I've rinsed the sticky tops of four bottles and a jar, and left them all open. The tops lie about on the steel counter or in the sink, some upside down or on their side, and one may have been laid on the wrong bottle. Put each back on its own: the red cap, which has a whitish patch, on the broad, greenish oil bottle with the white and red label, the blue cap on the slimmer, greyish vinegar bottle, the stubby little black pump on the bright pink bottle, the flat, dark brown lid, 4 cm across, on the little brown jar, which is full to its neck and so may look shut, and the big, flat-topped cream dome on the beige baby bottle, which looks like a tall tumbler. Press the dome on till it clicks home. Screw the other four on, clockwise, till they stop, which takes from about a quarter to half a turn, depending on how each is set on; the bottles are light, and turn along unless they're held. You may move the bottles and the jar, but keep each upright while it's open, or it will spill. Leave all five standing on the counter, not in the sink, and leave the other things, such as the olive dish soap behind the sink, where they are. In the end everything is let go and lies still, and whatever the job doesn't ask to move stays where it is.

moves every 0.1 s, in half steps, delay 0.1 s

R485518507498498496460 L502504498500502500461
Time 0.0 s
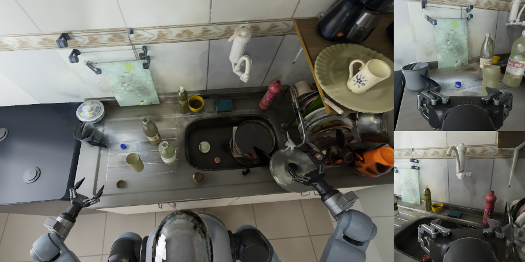C564 R603702324461526588591499540103e603722182 L380742309532525591594500467104e413747173

R471536516497496490460 L502510496498504500461
R438568529493490481464e511452489 L504520494496506502471
R415590540490486473483e525436494 L507526492496510502489
R399604543486482471494 L509528491496510502500e481470485
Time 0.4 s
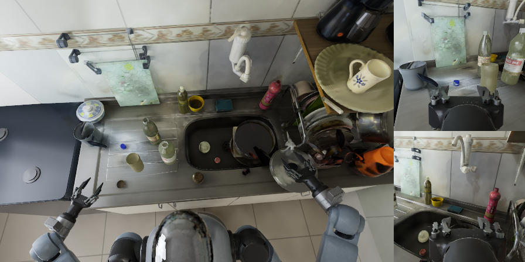C564 R594714331462535586589489545059e606717183 L382744308537527589592501462067e411746173

R394596544488478469500 L505530488496510502500e479466482
R390590548489474463500 L507532488494510502500
R390586548487470459500e587428597 L507532490494510500500
R388586546486464453500e592418633 L509530491496510502500
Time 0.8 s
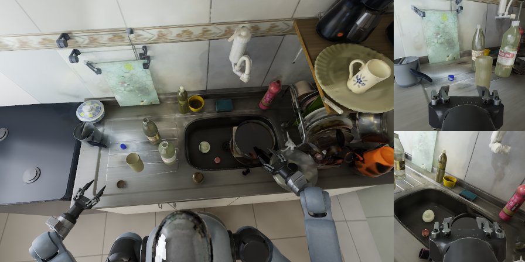C564 R573733341460552576574470560058e619706198 L384750306543530585589500455066e407741171

R393592542482460446500 L507530488496510502500e477470490
R399598537480456444500 L507530488496510502500e473462488
R407604531478452444500 L507532488494510502500
R420612522472452448500 L507530490494510502500
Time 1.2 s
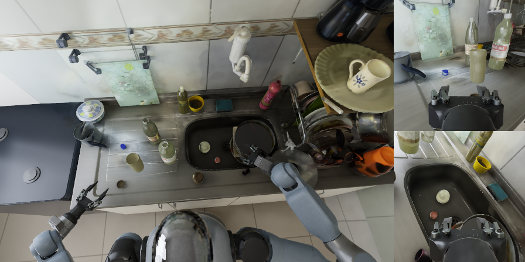C564 R555751348465573558542457580058e632694229 L385755304548532582586501449066e404737170

R429616517470452452500 L507530490496510502500
R441612512465454457500 L507530488496510502500e472466496
R447604508461456461500 L507530488494510502500e466458495
R455590511460458467500 L507532488494510502500
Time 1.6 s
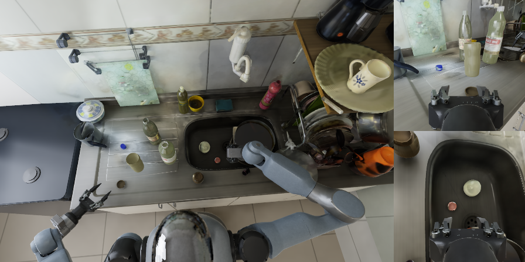C564 R540774350478594527496471596058e627687272 L387761302553535577582501443066e399733170

R459582511458458473500 L507530488496510500500
R479584512471474482500 L507528488496510500500e472468504
R493588514485488491500 L505524492496510502500e468462502
R504570500492496495500 L503522492496506502500
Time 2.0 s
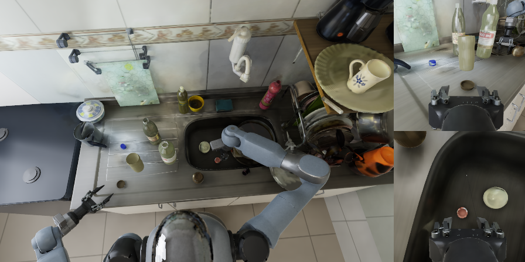C564 R532791351490600500469497595058e610686300 L389766300558538572578500437066e394728170

R504546500 L502514494498504500500
R502522500e493498508 L502508496e490480499
R502510498e494494506 Le490482497
hold
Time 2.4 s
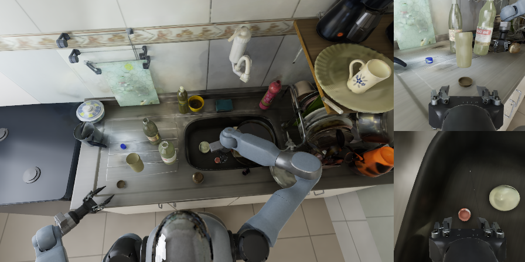C564 R533799350492600498468499595058e607688304 L390768299560539570576499435066e391724171

hold
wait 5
R500514502 L514504507
R500526504 L527508516
R498546500 L544514529
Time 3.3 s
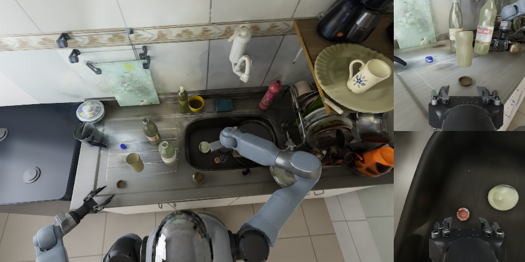C564 R533800351492600499468499595058e607689304 L391769300560539570576499435066e391724171

R498556498 L551518540e489504511
R498554494 L549518540e485504515
R498546496 L539516535
R498530496e487500511 L524510524
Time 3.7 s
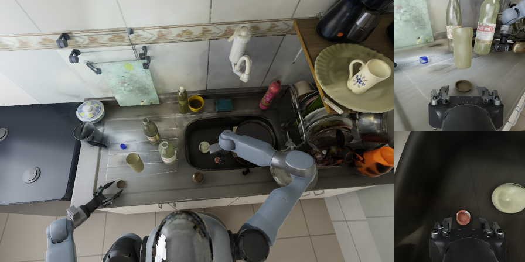C564 R532810352492600498468499595058e604692306 L399773307560539570576499435066e389725173

R500518496e489492509 L515504515
R502506500 L508500507
L506498502
hold
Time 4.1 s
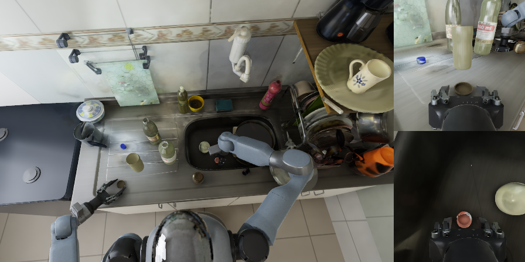C564 R532813351492600498468499595058e603692308 L401774310560539570576499435066e388726174

hold
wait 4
R500500500500500500464 L500500500500498500464
R500500500500500500464 L500500500500498500464
R502502500500500500475 L500500500500500500475
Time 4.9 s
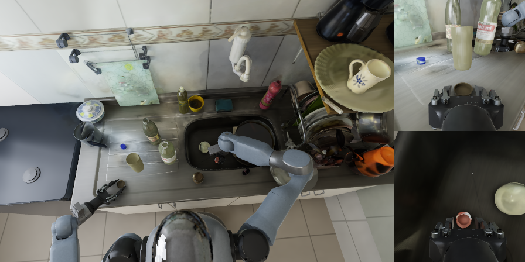C564 R532813351492600498468499595041e603692308 L402774310560539570576499435050e388726174

R502498500500500500488 L498500500500500500489
R502496500500500500488 L498500500500500500489
R502496500500500500488 L498502500500500500489
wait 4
R500492500 L500492500
R498484500 L500482500
R496462502 L502470506503500510490
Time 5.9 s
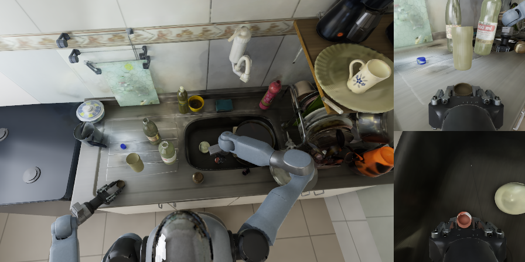C564 R532811351492600498468499595035e604691307 L401773310560539570576499435043e389725173

R494446504 L503464510508500523490
R485426509 L504472524520502554490
R479416508 L505484535530502580490
R456418519500496500490e475452516 L520476528531510589490
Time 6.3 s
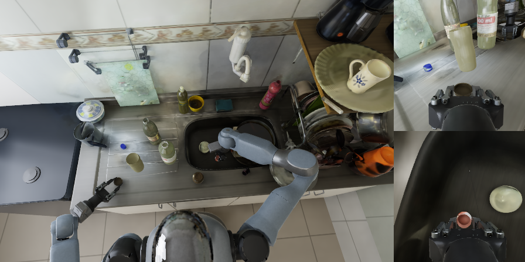C564 R531798351492600498468500595035e602685308 L398770315541550576570536438043e392724170

R440428528500492500490e456454531 L527474516529516588490
R425440536502490498490 L525468508529522588490
R416446544502492500490 L524468498530526586490
R408446549502494498490 L516470497530532582490
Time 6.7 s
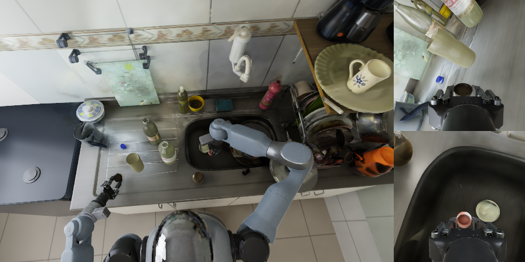C564 R518786356493600497463500593035e594678312 L398766317519553582527578443043e398722165

R412448554502496496490 L508474497528536580490
R411450558506500496490 L492484505526538578490
R415450562508506497490e402460529 L485492511526542576490e510516503
R413454560506502496490e396462524 L473502518527546574490
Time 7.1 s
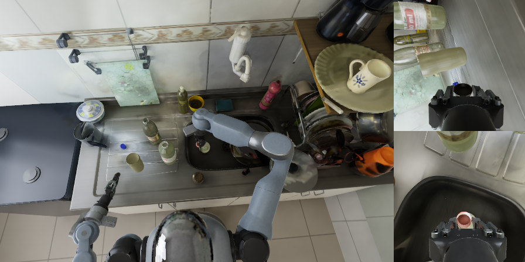C564 R500777365495600498460500592035e577674321 L397761318512544589460584464043e404722161

R415458564508498497490 L466512522523546572490
R408470553506490500490 L471520518521550572490e426466530
R398474544504480506490 L479522510519556572490e415446534
R411486533499478508490 L493530489517560569490
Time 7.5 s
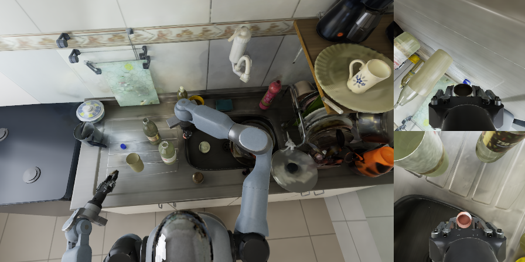C564 R481769376496600502454496589035e557670325 L393762323524537590414551502043e395720166

R426496527500482506490 L498526480517560567490
R459512517500490504490 L504530474514552553490
R479524506 L508524477513544541490
R496530504 L503528484506522523490
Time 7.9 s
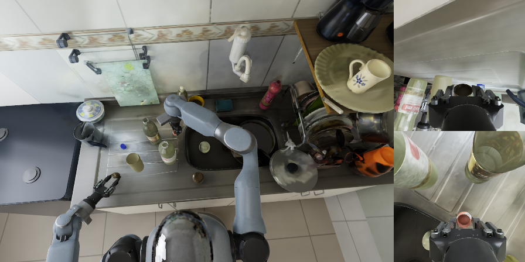C564 R469769379492600501445495583035e545673326 L395767319543541581411507544043e384713172

R496528500 L498528496502506506490
R500522500 L500522498e489492507
R500516500 L500512500e492492505
R500508500 L502506498
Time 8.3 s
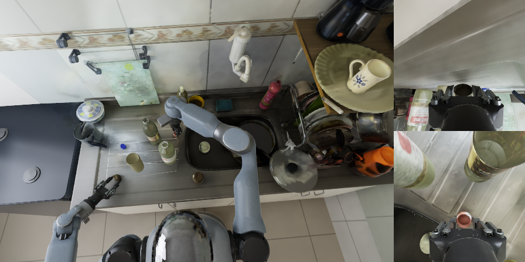C564 R468773380492600501445495583035e545676327 L395771318545542579413500550043e382711174

R500504500
hold
hold
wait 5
R500502500500500500523 L500500500500500498540
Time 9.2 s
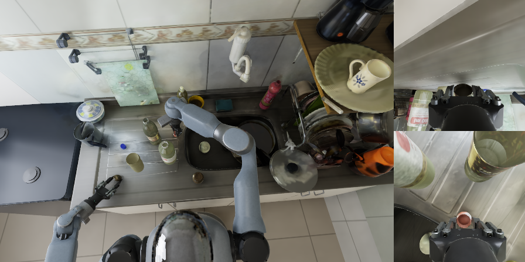C564 R468774380492600501445495583035e545676327 L395772318545542578413500550043e381711174

R500500500500500500523 L500500500500500498540
R500500500500500500518 L500500500500500500540
R498500500500500500505 L500500500500500500534
L500500500500500500522
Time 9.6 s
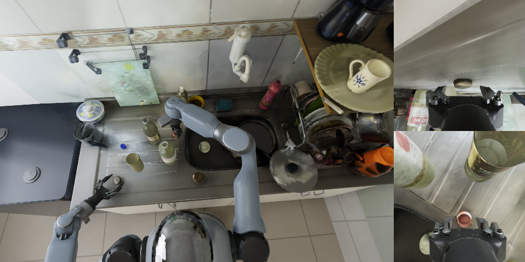C564 R468774380492600501445495583056e545676327 L395772318546542578413501550091e381711174

L500500500500500500512
hold
hold
hold
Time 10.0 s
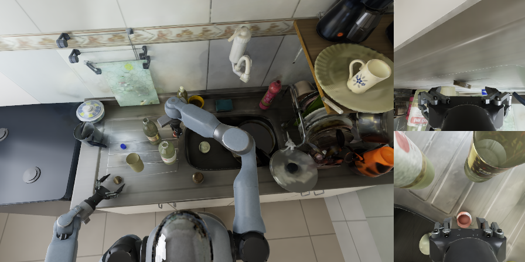C564 R468774380492600501445495583056e544676327 L395772318546542578413501550102e381711174

hold
R500490500 L493494489
R500482500 L488488479
R500462502 L473476458
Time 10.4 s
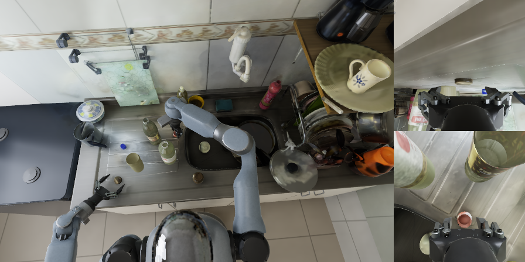C564 R468774379492600501445495583056e545676327 L395771317546542578414501550102e383710173

R498448502 L466468443500498500500
R500450502501502508500 L485468457489482487500
R502462502499506514500 L510470475478468476500
R508480501496510522500 L556462498471460462500
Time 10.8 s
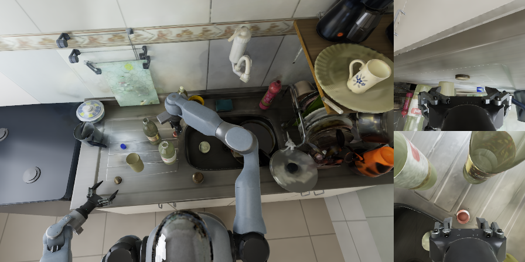C564 R469765380488599501447493584056e550673326 L390765307540545580408513538102e391707165

R504492498496510528500 L579458516468454449500e534486474
R510502495494512530500 L600450532468460443500e506492494
R507506492492512531500 L603446538468466439500
R508506495491514533500 L605440546471476438500
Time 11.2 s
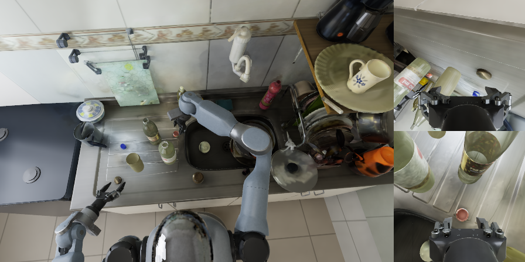C564 R470764381467594499457486589056e564677325 L406757313533550580418557498102e392704164

R508506495491514533500 L607436550471482434500e415466560
R508506495490512531500 L607442550465490429500e389436586
R506504494488510531500 L611452546458496421500e386442606
R508504499487512533500 L605458542452502418500e393456622
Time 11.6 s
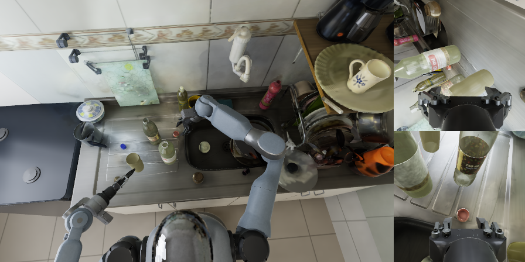C564 R472765380446584497470484594056e578686322 L427745322550546573454586477102e378701177

R510504499487512533500 L593466537446508422500e406466631
R512506497488510531500 L576476534441510429500e420472636
R510506499488510531500 L558484530441512437500
R512504503486512531500 L538488531438512447500
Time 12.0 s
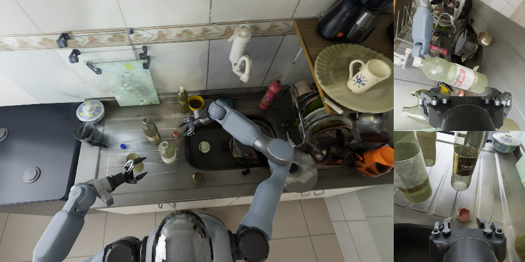C564 R474765380429571495479486597056e587695318 L445739326575539553494584447102e362695200

R514506503486512531500 L528488532431512453500
R514504505485510533500 L515482541427512460500
R514506503483508533500e511526489 L507478547422512466500
R516508505484508529500e502516494 L496474552428508476500
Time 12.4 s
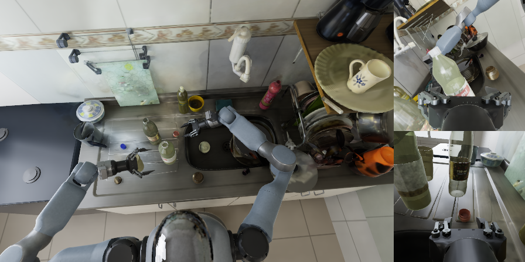C564 R475765380412547493490495599056e592705314 L453734332593529522510536407102e355692229

R518512505486506523500 L490474551433506483500
R512508503491504517500 L491476539455504491500
R508506505493504512500 L492486529474502496500
R502494504498502506500e496488506 L495492516488500497500
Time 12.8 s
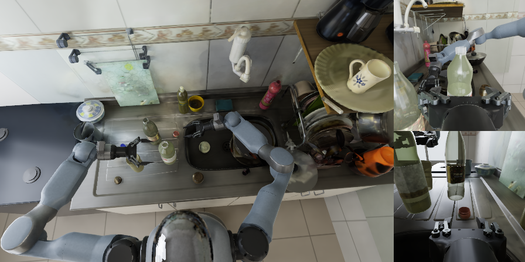C564 R478767381407536493493501600056e592708314 L453730338596527508508502400102e355692246

R500496502e498482506 L497498508
hold
R498496500
hold
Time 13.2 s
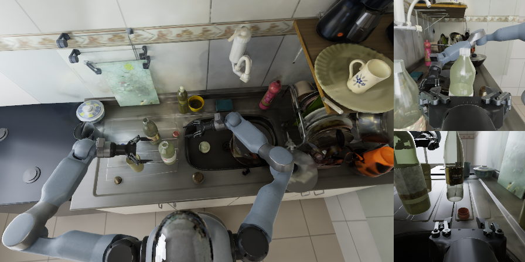C564 R478766381406535494494501600056e591707314 L452729339596526508508499400102e356691248

hold
hold
R486504499 L516504501
R474512498 L534510503
R458520497 L562516501
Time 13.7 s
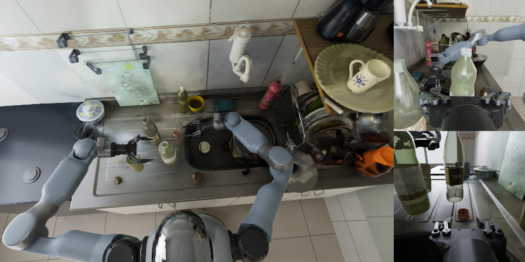C564 R476766381406534493493501600056e590707315 L454729340596526508509499400102e356691249

R452528498e462492521 L576522500
R454526497e462486523 L573524495
R464522499 L560520497
R478512502 L538512497
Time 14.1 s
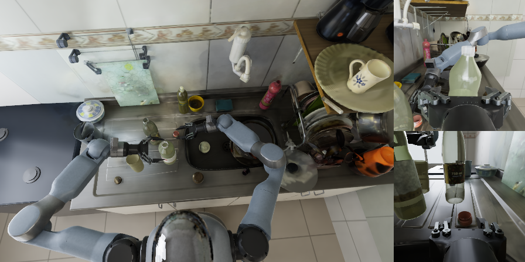C564 R467771380406534493493501600056e584707318 L467733341596526508509499400102e357692255

R488508501 L522508496
R498508502e491488507 L508506497
R502506500e494486506 L504504494
R504502502 L502504496
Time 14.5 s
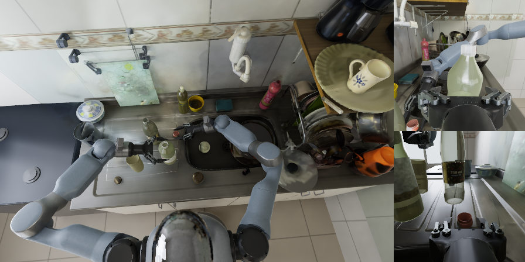C564 R464772380406534493493502600056e581706320 L471734341596526508508499400102e358692257

R502500504 L502504498
L502504498
hold
hold
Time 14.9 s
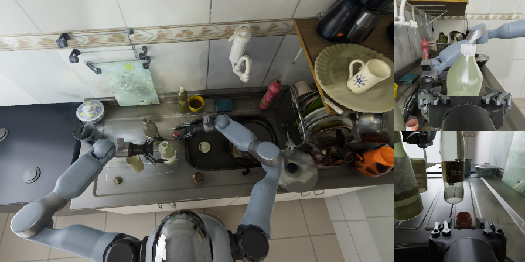C564 R464772380406534493493501600056e581706320 L471734341596526508508499400102e358692257

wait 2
R500502500500500500466 L500500500500502500460
R500500500500500500466 L500500500500502500460
R500500498500500500475 L498500502500500500464
R500500498500500500488 L498500502500498500482
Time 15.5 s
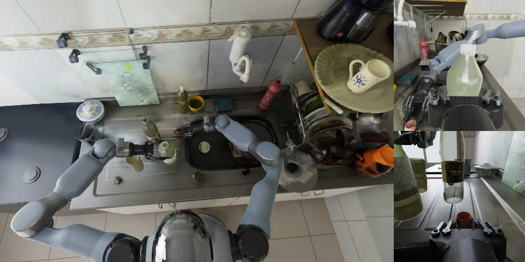C564 R464772380406534493493501600034e581706320 L472734341596526507507499400075e358692257

R500500498500500500488 L498500502500500500483
R502500500500500500488 L498500500500500500483
hold
hold
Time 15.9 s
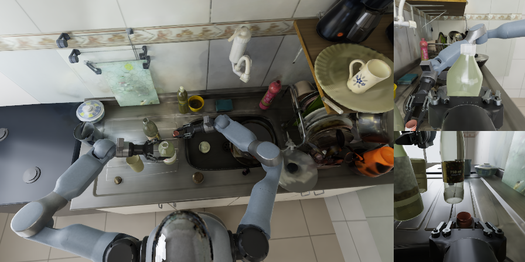C564 R464772380406534493493501600034e582704319 L471734341596526507508499400074e358692257

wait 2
R500492500
R500482500
R499458492512500501490 L500498500
R497440486526500504490e535444491 L500496498500502500490
R495424460558496506490e562428475 L500496498500506500490
R495422437584494506490 L500496500500508500490
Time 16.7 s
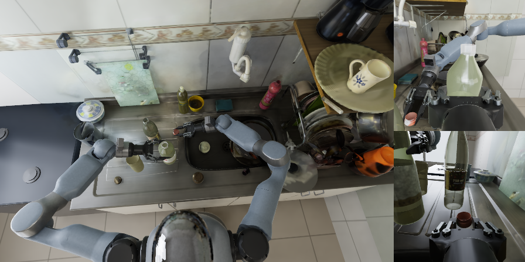C564 R465762379406534503495477597034e590697316 L471734340596526505506499400074e358692258

R494410415592492507490 L500494504500508500490
R493410411592492505490 L500494502500508500490
R494402413592488507490 L500494502502508500490
R496404415592488507490e562504443 L500494504502506498490
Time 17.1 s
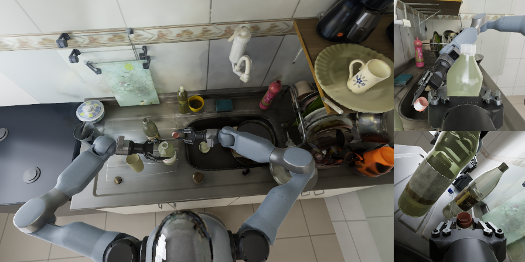C564 R466748367405525518492424565034e603688307 L471734340596526500501498400074e359692261

R498394422593486513490e554516446 L502494504502508498490
R494382419593482519490 L502494502500510500490
R489380427590482525490 L500494502500510500490
R485378433590480529490 L500494504502508498490
